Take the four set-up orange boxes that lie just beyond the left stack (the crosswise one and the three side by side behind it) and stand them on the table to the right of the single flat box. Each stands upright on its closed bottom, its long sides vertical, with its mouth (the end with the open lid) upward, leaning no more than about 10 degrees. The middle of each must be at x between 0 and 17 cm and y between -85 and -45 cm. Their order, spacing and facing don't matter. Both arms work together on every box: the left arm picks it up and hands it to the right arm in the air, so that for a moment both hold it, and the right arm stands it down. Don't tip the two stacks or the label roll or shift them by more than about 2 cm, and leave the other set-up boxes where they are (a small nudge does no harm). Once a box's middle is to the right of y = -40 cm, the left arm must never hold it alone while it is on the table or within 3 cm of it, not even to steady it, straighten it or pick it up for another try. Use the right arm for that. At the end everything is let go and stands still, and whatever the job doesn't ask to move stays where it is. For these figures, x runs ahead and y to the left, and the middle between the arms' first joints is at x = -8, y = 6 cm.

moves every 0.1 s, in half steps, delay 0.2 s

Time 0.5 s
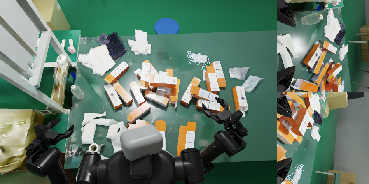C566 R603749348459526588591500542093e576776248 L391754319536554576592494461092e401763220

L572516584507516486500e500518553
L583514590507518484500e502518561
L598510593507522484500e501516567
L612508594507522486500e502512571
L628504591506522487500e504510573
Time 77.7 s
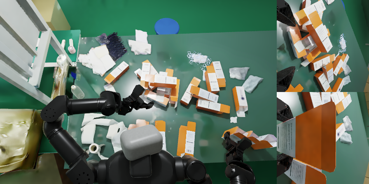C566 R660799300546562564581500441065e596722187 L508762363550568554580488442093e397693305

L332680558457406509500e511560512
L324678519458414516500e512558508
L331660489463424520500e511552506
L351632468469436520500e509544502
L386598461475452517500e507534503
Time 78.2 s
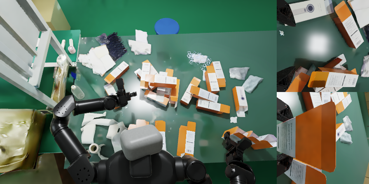C566 R660799300546562564581500441065e596722187 L466803376499589546596488525093e399706307

L435558470485474509500e504520501
L477524488495492505500e502510500
L495510495
L504506497
L504504497
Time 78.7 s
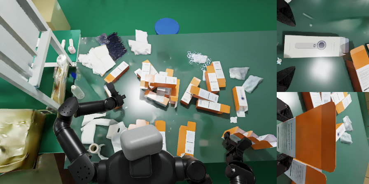C566 R660799300546562564581500441065e596722187 L449816371482593533588500547093e400711308

L504504497
L502504498
hold
hold
hold
hold
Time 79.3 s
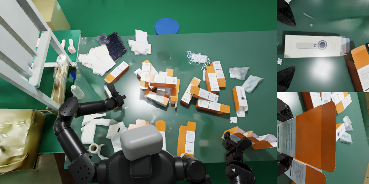C566 R660799300546562564581500441065e596722188 L450817370482593533589500547093e401712308

R502512502 L500512500500500500488
R506522501 L500524500500500500488
R504526501 L498528498500500500491
R505526503 L497528496
R505528505 L498530498
R505526503 L498528498
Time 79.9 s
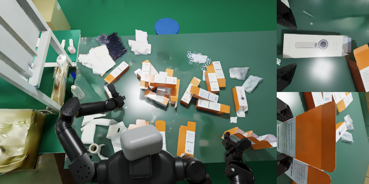C566 R661803300546562564581500441065e597724189 L450821371482593534588500547081e402714308

R505526503 L498528498
R505528503 L498530498
R503526504 L497528496
R500524502 L497528496
R498524502 L498528498
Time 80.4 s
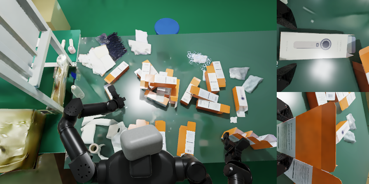C566 R663809300546562564581500441065e598728191 L450827371482593534589500547081e404718309

R498516500500500500528 L498520498498500500460
R498506502500500500528 L498508498500500500460
R498500502500500500523 L500502500500500500460
R498500500500500500510 L500502498500500500460
L498500498500500500460
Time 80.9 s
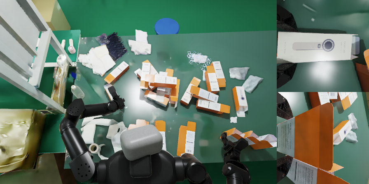C566 R663813301547562564581500441090e598730192 L450832371482593534589500547067e405720309

L499500496498500500460
hold
hold
R497498496 L502494491
R495494493 L507486482
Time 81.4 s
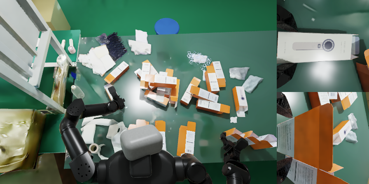C566 R663813301546562564581500441092e598730192 L450832371482593533589500546067e405720309

R496492489 L511480482
R498492490 L508482490
R496490489 L508480490
R493488487 L508476488504500499490
R493486485 L510476488
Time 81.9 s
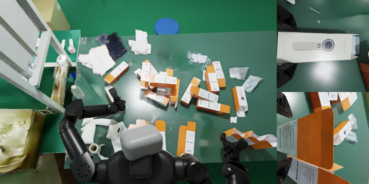C566 R661811299546562564581500441092e596728190 L452829365482593532588501547067e404719308

R496488489 L506482491
R495486487 L503478493506504499490
R491484485 L499470494508506498490
R489484484 L496470491508506498490
R493488487 L497476496508504498490
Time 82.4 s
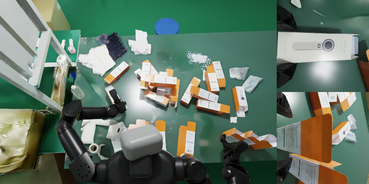C566 R659808296546562564581500441092e594725187 L453824362484592535590499544067e400717307

R493486485 L495476497508506498490
R491482484 L492470500510508498490
R488480480 L490468500510508498490
R491484485 L492476500508506498490
R491486485 L494476499510506498490
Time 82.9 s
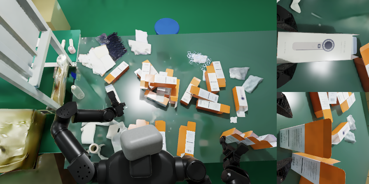C566 R656804292546562564581500441092e591721184 L452818360488589543592494538067e395714303

R491482484 L492472500512506498490
R490480480e493462487 L489470498510508498490
R491482484e498462492 L492474500508506498490
R488488480 L492474502510506498490
R486484480 L492472502512508498490
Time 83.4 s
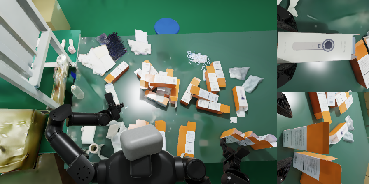C566 R654800289547561564581500441092e588715181 L450812359492586550594490532067e389711298

R488480480 L489472498510508498490
R490480482e495460493 L491474498508508498490
R496490489e504470499 L496482501506504499490
R496502493 L499492504
L501496504
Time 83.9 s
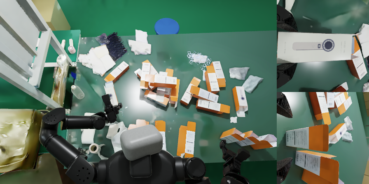C566 R652796285547561564581500441092e586709179 L448807358496583556596487526067e384709294

L499496504
L499496504
L501496504
L501496504
L501496504
